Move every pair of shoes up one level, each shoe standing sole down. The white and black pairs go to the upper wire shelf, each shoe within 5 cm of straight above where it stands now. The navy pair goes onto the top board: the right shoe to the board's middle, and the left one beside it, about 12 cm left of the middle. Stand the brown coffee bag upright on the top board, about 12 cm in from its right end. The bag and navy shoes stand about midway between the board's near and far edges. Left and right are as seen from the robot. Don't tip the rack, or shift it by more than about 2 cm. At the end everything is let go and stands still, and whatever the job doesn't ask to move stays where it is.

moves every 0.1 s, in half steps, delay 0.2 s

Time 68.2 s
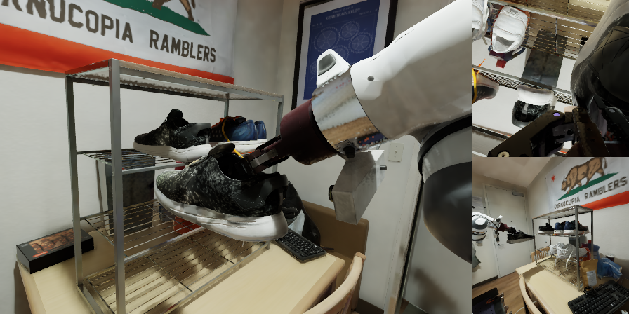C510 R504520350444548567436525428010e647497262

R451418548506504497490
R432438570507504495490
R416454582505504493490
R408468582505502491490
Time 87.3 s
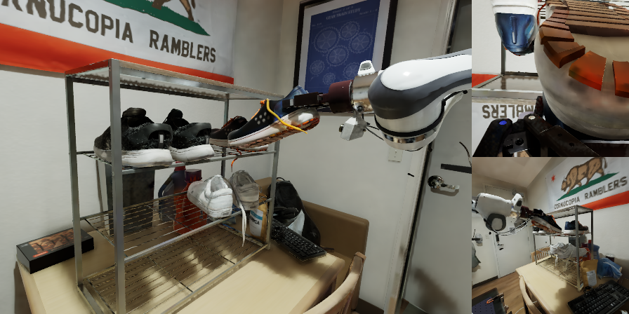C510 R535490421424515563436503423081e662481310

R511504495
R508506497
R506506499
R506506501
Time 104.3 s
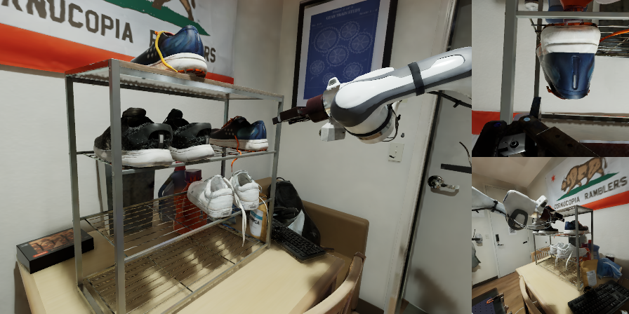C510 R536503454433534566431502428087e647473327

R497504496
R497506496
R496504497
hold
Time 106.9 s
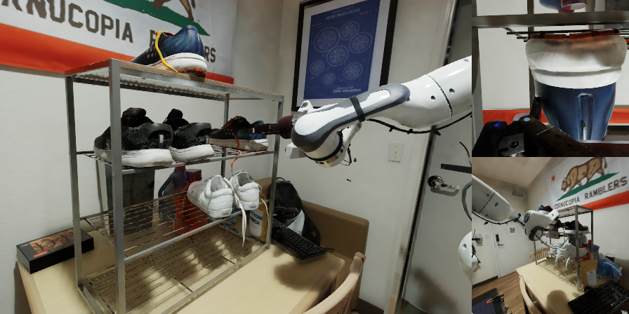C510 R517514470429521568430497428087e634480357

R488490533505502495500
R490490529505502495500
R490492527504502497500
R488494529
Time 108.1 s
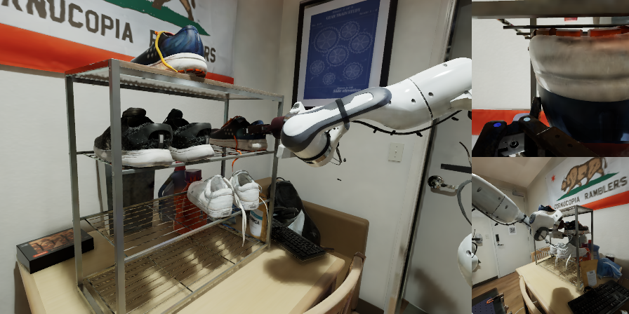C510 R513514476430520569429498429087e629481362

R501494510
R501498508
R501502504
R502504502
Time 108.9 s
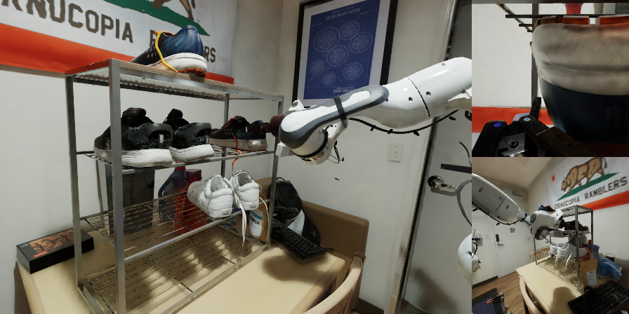C510 R512513478431520569429500429087e628481362

R504502501
R504502501
R504504501
R504508501
R504508501500500498460
R504508501500500498460
R504508501500500498460
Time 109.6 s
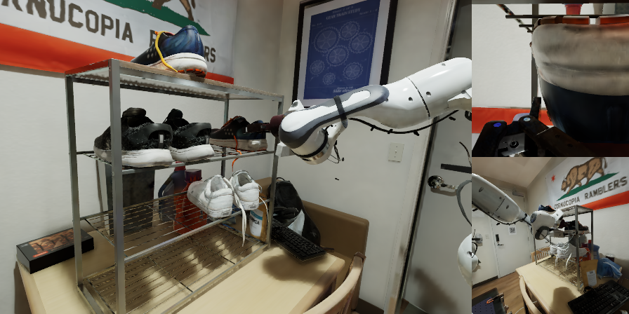C510 R512513478431520569429500429086e628481362

R504508501500500498460
R504508501500500498460
R504508501500500498460
R504508501
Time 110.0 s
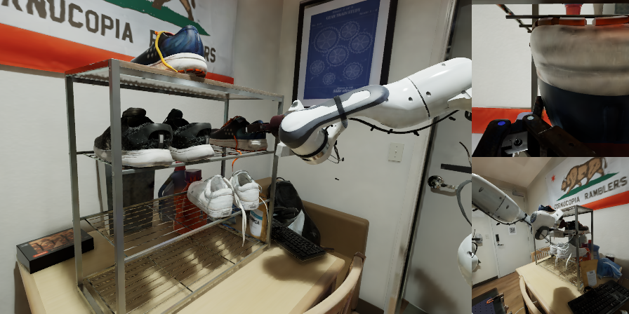C510 R512513478431520569429500429082e628481362

R504508501
R504508501
R504508501
R509506493
R514502486
R521500477
R529496466
R535488450502502498490
R539482437
R538476426506502499490
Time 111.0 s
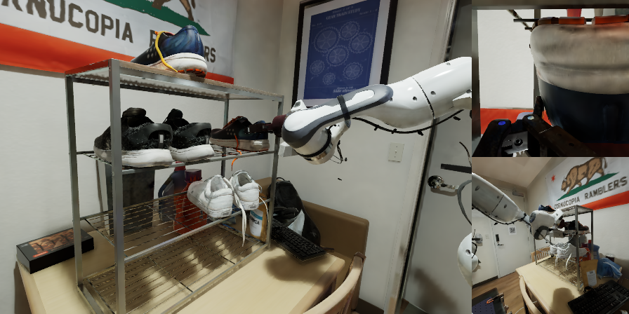C510 R515513477431521569429499429082e630481361

R539472421506502499490
R535472418506504499490
R535472420506504501490
R533474422506504501490
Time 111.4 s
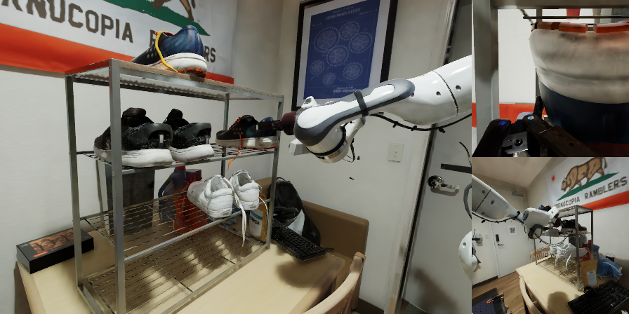C510 R522509470431520569429500429082e637478354

R533474424506504501490
R534474424504504503490
R537474422504504503490
R539472419504504503490
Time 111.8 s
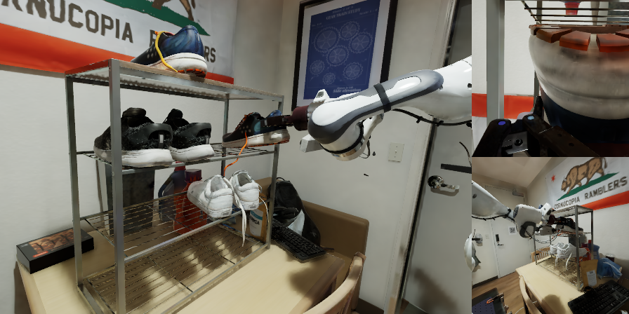C510 R528505461431519570429503430082e642476343

R542470415
R545468409501502504490
R547468405501500504490
R534478424
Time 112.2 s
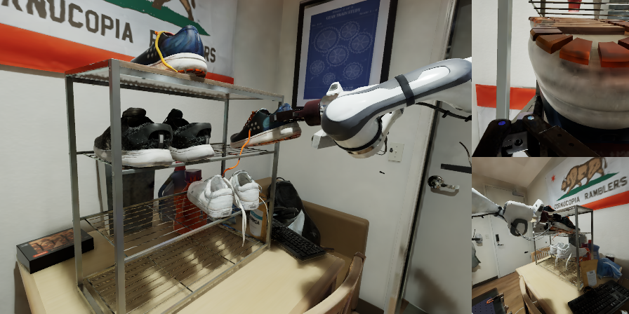C510 R534500452433518572427504432082e646474332

R532482428502500502490
R529486433
R527488435
R524492443
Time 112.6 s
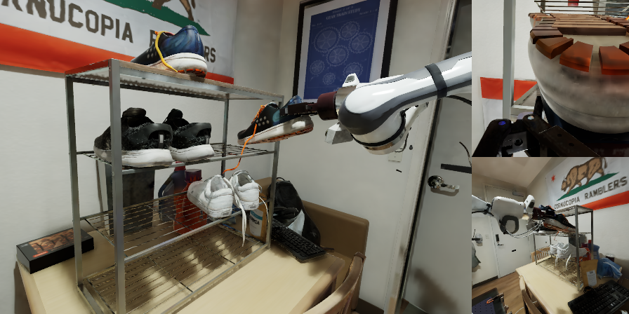C510 R540494444434516573426504433082e651475320

R521494448
R518498454502500500490
R514500459
R511504463
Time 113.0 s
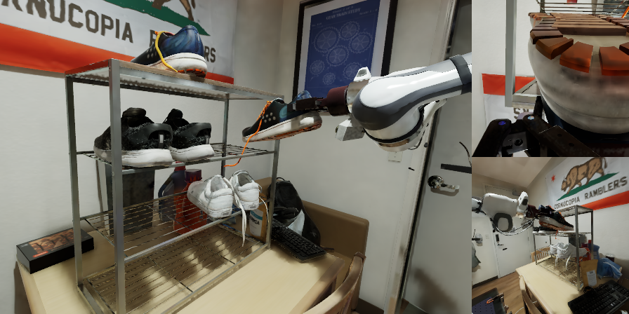C510 R544491438434515573426504433082e655477312

R509504467
R508504469
R508504469
R506506473
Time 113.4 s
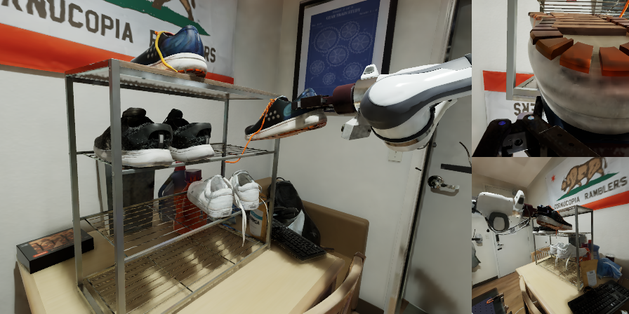C510 R546490435434514574426504433082e657478308

R503508476
R500510482
R498512484
R498512486
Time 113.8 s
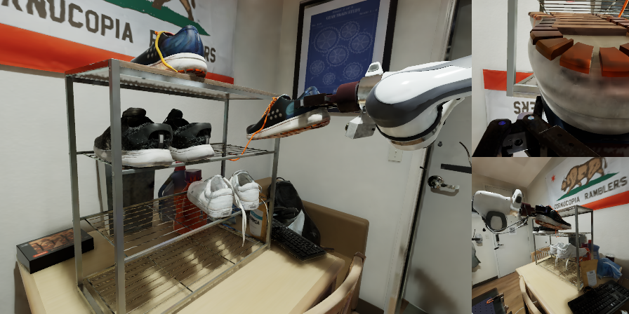C510 R547489433434514573426504433082e658479306

R498512488
R497510490
R499506494
hold
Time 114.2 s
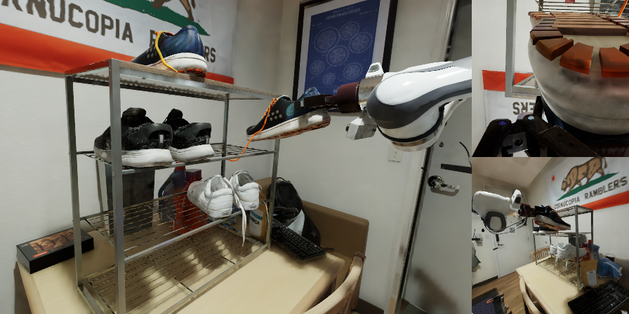C510 R547490432434515573426505432082e658479305

hold
hold
hold
hold
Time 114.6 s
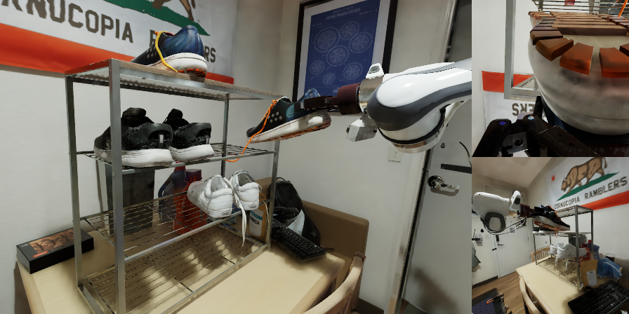C510 R547491431434515573426505433082e658479304

hold
R516480488504502499490
R531464476506502497490
R558440455509506493490
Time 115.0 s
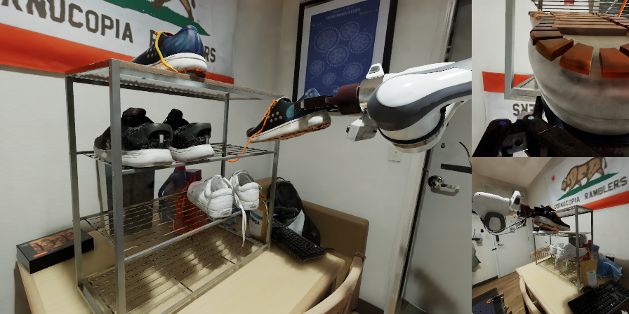C510 R547490431434515573426504433082e658480303

R579428438507506491490
R594416420508510489490
R601410407508514489490
R590404401507518491490
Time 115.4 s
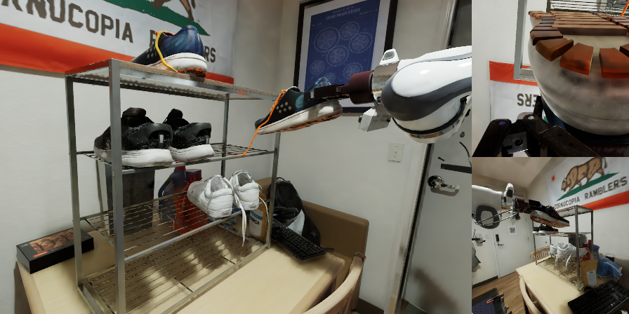C510 R554481426437513576424509436082e657484291

R578400402507520491490
R541394419509520493490
R512386439510520497490
R470380470510516501490
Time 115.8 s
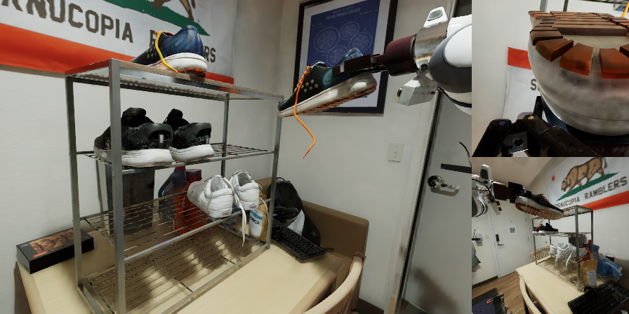C510 R567466412444511582419516443082e653495268

R438380498510512503490
R420398522506508503490
R414416541503504504490
R414428553
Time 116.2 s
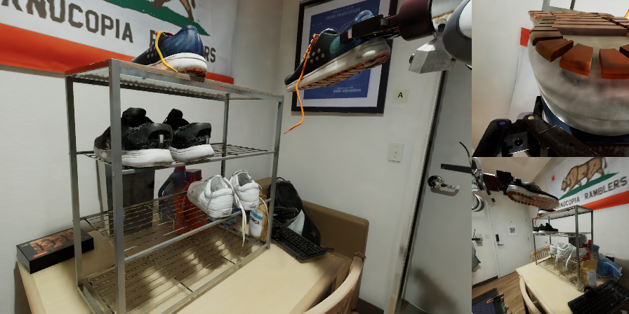C510 R563449402451504587415520451082e643498258

R434442554
R434446554503500506490
R428446553505498509490
R418446554505496509490
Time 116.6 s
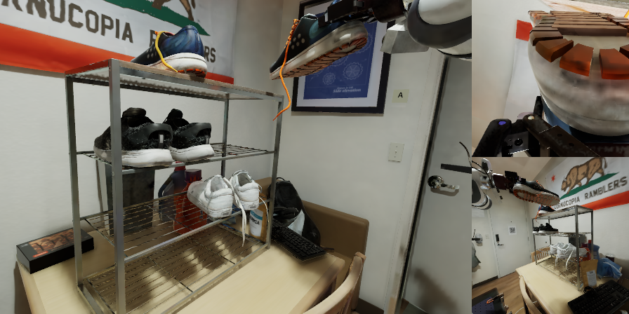C510 R551442405451504587415520452082e634490262

R437454548503498508490
R434458552503496508490
R432458553503496508490
R420458556503494508490
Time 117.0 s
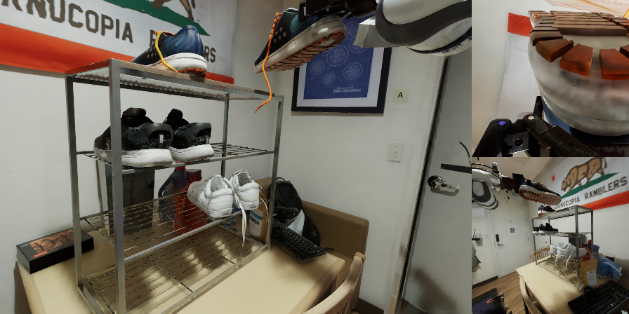C510 R540438408449502586415518450082e628484268

R437462548503496508490
R433464551501496508490
R430464555501494510490
R420464558503492510490
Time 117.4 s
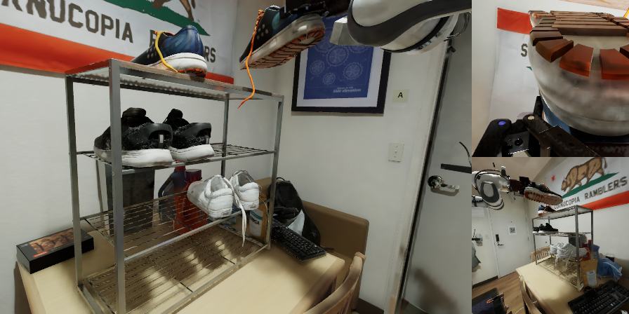C510 R529437412447501585417517447082e622479274

R436466552503494510490
R434470556503494510490
R430470557501492510490
R420472558503490510490
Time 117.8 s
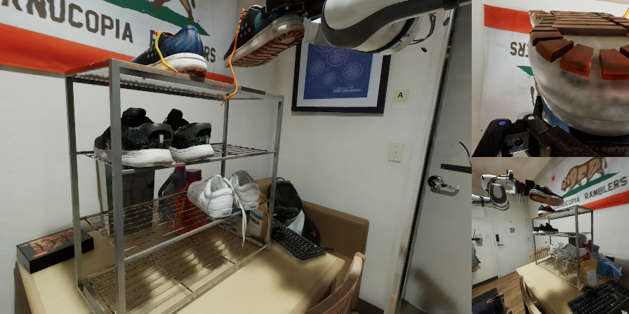C510 R518436416444500583418515444082e617475281

R437472550503492510490
R432476553503492510490
R430480555501490510490
R420482558501488510490
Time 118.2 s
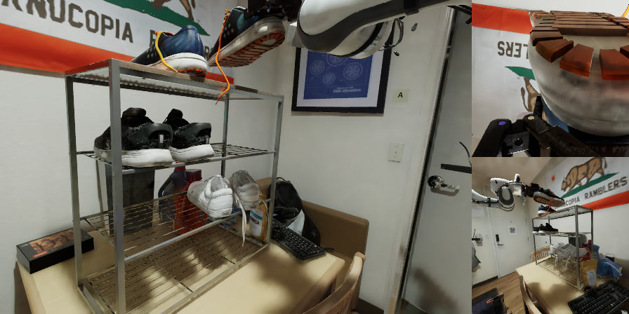C510 R507436420440500580421513441082e612471290

R437478550501490510490
R436486554501490510490
R432492553501488510490
R428500553501486510490
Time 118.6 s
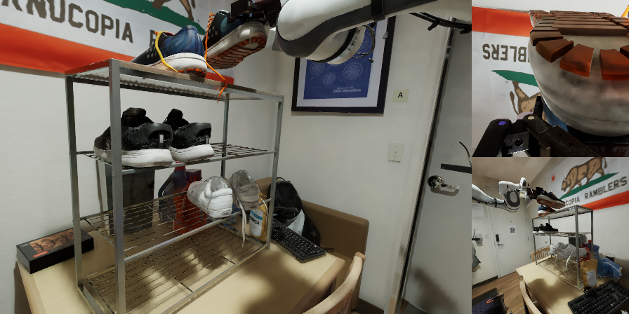C510 R496438424436500577424509436082e608469298

R426514553499486508490
R430526555497486508490
R451514546499490506490
R462512541499492506490
